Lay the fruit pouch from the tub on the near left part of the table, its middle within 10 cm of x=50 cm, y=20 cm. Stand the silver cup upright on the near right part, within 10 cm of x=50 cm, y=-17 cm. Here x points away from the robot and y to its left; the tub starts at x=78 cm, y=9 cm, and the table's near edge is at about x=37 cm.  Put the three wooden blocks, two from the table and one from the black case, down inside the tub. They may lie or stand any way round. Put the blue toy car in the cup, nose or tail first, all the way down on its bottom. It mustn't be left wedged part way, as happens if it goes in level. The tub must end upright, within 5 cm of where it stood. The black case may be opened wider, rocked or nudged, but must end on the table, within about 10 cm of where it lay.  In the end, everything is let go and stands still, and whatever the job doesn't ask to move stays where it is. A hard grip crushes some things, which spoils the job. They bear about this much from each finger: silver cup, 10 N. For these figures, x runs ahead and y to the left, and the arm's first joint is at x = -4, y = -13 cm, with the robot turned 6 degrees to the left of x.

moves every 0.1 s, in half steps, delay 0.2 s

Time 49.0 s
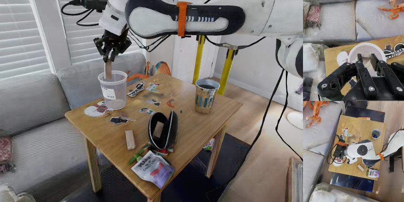C532 R460557413462586535580510559026e594530350

R515488511502506498490
R507494505
R504500501
R502504500
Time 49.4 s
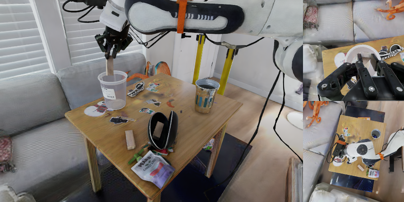C532 R462554415464586537581508558026e593532351

R502504500
hold
hold
hold
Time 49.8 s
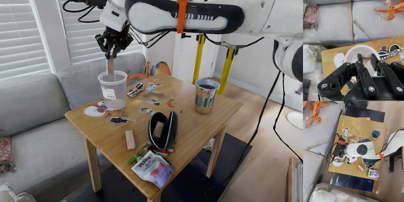C532 R462555415465586537581508557026e593532351

hold
R502512500500500498490
R500524502
R498550502499500494490
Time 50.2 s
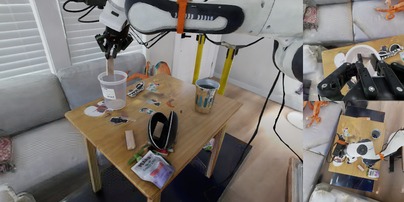C532 R462555415465586537582509557026e593532351

R497570505498500492490
R495580507498500492490
R492582510498500492490
R489572513
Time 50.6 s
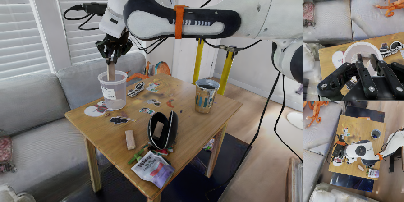C532 R462563414469588536582506557026e592533351

R487560513
R485552514500498500490
R487548513
R485546516
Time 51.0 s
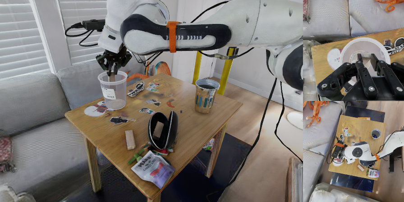C532 R461574415472589535583503556026e591536352

R483546516502498502490
R485538516
R487530515
R491516512
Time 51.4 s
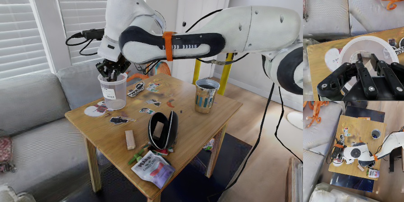C532 R460581416473590535582503557026e589539353

R492504512
R494498512e496508501
R494496512e496506499
R496496509500500502514e496506499
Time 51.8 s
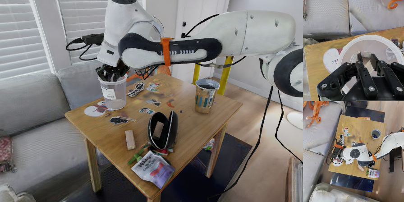C532 R459584416473590535582503557026e589540353

R496496509500500502508
R495496503500500502508
R491496498
R493498495
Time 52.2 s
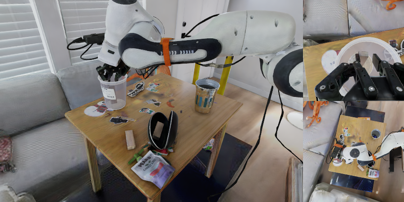C532 R459583418473589536583502556036e589540353

R495500495
R498502498
hold
hold
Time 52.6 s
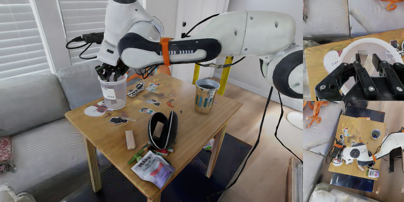C532 R458583417472589536583503556034e588540353

hold
hold
hold
hold
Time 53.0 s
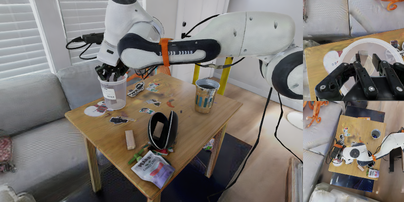C532 R458583417472589536582503556034e588541353

R503484497
R507470496
R514440491500500502500
R523416484501500504500e526452490
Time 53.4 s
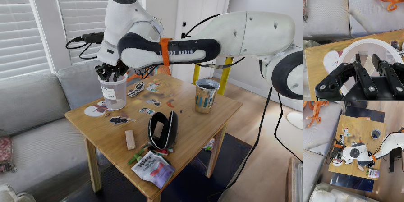C532 R458582418472589536582503557034e589540353

R532400468501502504500
R541394454501502506500
R557432409502506502512
R573474370503512495512
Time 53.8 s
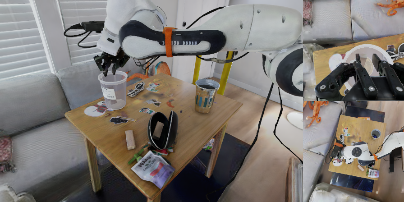C532 R458569417467587537582507557034e591535351

R585510343503516493509
R595528333506518492500
R602536337509518494500
R608538344511518495500
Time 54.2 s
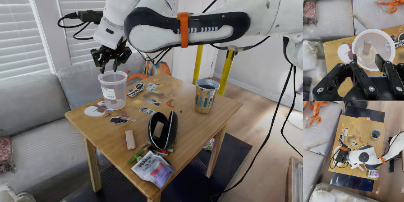C532 R462565397468587537584507554046e599523344

R608548354511518495500
R606556361512516497500
R598574371512516499500
R591586379512514499500
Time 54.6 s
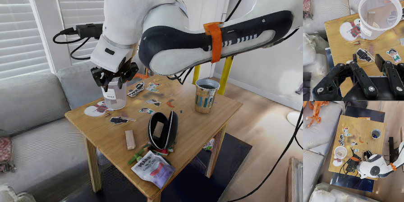C532 R471572374474587541588504548046e607513335

R585600388513514501500
R579606396513512501500
R566588419511510504500
R556566440509508504500
